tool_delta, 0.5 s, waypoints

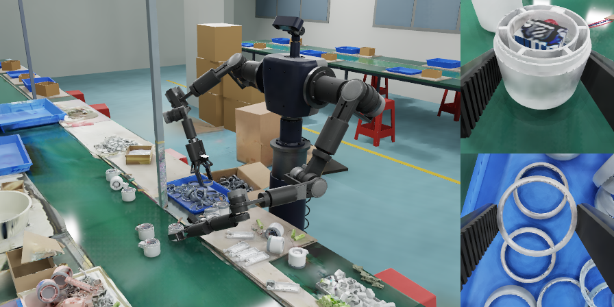R -111 834 1904, 30 92 -24, -61 -1 -79, 58. L -201 863 1486, -71 48 52, 59 1 81, 57. Camera 892, 0 34 94, 100 0 0

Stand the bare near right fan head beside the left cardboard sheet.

R492496513501499501459 L493500505500500500459
